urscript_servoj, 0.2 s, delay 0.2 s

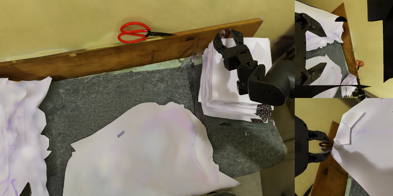R joints -93 -67 105 -108 81 -17 53, 629 -326 176, 86 -16 -48, 3 96 -26, 45. L joints 37 25 81 -147 27 64 -74, 268 436 251, 75 -34 -57, -42 -91 0, 108. Camera 173 67 1015, 31 -6 -95, -20 -98 0
servoj([-1.6148, -1.1764, 1.8374, -1.8802, 1.4200, -0.3042, 0.9181]) # right
rq_move(148) # right
servoj([0.6399, 0.4386, 1.4109, -2.5663, 0.4705, 1.1217, -1.2949]) # left
rq_move(0) # left

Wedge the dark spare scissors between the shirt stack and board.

servoj([-1.6078, -1.1484, 1.8369, -1.8741, 1.3999, -0.2990, 0.9485]) # right
rq_move(255) # right
